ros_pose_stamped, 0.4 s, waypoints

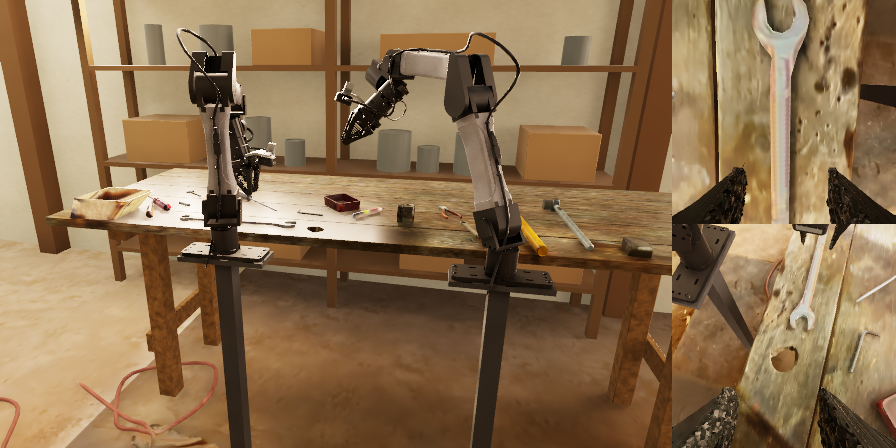R 258 73 248, -20 67 -71, 96 27 -2, 43. L 242 340 102, -1 -27 -96, -100 -2 2, 45. Camera -982 -178 435, 93 21 -32, 22 -98 0
right_pose: {position: {x: 0.2582, y: 0.0731, z: 0.2483}, orientation: {x: -0.562, y: -0.735, z: -0.224, w: 0.307}}
right_gripper: {position: 0.0433}
left_pose: {position: {x: 0.2416, y: 0.3398, z: 0.1022}, orientation: {x: 0.708, y: -0.693, z: 0.090, w: 0.099}}
left_gripper: {position: 0.0450}

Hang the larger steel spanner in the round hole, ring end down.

right_gripper: {position: 0.0421}
left_pose: {position: {x: 0.2442, y: 0.3648, z: 0.0578}, orientation: {x: 0.713, y: -0.700, z: -0.037, w: -0.026}}
left_gripper: {position: 0.0445}
